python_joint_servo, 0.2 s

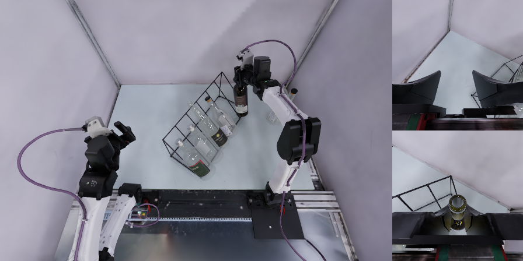R joints 10 109 96 -10 -14 -13, 552 -178 242, 84 39 -39, 46 -88 12, 27. L joints -5 25 42 -33 -23 -20, 217 343 264, 92 30 -25, 36 -90 25, 86. Camera -121 11 856, 51 3 -86, 1 -100 -2
right.servo_j([0.169, 1.910, 1.675, -0.179, -0.251, -0.232])
right.gripper.move(0.027)
left.servo_j([-0.081, 0.440, 0.740, -0.578, -0.396, -0.353])
left.gripper.move(0.086)

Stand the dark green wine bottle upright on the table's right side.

right.servo_j([0.119, 1.801, 1.580, -0.045, -0.308, -0.172])
right.gripper.move(0.000)
